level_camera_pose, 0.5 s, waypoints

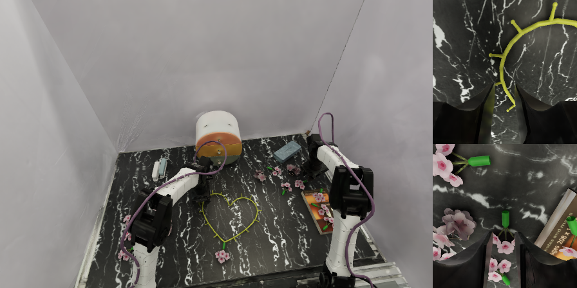R 425 841 585, 32 92 21, 46 5 -89, 30. L -85 849 453, 2 98 18, 100 -3 8, 24. Camera 892, -2 72 70, 100 3 0
R606710396532592521546505411030 L479712363502598518600497508024

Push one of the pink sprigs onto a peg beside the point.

R606718396532593517546500411029 L478719364499599514600500510024
